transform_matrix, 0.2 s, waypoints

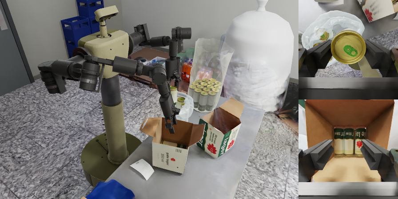R 581 -139 248, 24 12 -96, 30 -95 -4, 54. L 443 91 308, 8 -5 -100, -33 -94 3, 54. Camera 935 -886 982, -46 68 -56, 83 56 0
right matrix: 0.924 0.300 0.238 0.581 0.279 -0.953 0.118 -0.139 0.262 -0.043 -0.964 0.248; gripper: 0.054
left matrix: 0.941 -0.329 0.078 0.443 -0.326 -0.944 -0.054 0.091 0.092 0.025 -0.995 0.308; gripper: 0.054

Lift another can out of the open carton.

right matrix: 0.926 0.299 0.231 0.582 0.276 -0.953 0.129 -0.139 0.258 -0.056 -0.964 0.233; gripper: 0.056
left matrix: 0.940 -0.332 0.078 0.444 -0.329 -0.943 -0.050 0.089 0.090 0.022 -0.996 0.297; gripper: 0.041
